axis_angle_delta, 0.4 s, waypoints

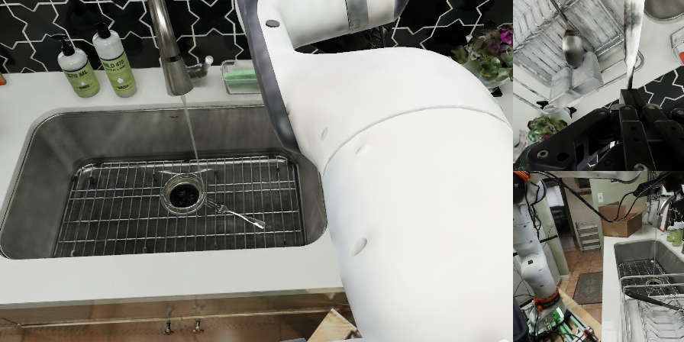R 367 -532 316, 1 -42 -91, 100 3 -1, 5. Camera 129 -10 764, 36 -40 -84, -75 -66 -1

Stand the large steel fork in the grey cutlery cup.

position: -5.3 -10.9 1.3; rotation: -0.84 0.30 -0.45 25.9; gripper: 0.0
